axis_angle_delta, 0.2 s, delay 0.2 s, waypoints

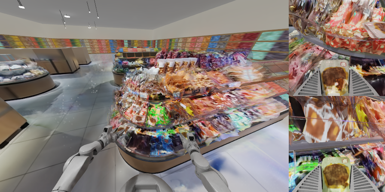R 488 -362 839, 85 -23 -48, -14 -97 21, 66. L 522 248 863, 80 -27 -53, -26 -96 9, 64. Base. Camera 53 25 1551, 84 -1 -55, 0 -100 1

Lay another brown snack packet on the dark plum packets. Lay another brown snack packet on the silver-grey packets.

right position: 0.3 -0.9 -1.9; rotation: 0.74 0.31 0.60 1.5; gripper: 6.3
left position: 0.9 0.4 -2.2; rotation: 0.97 0.18 0.15 1.4; gripper: 6.3
base: -0.1 0.0 0.0
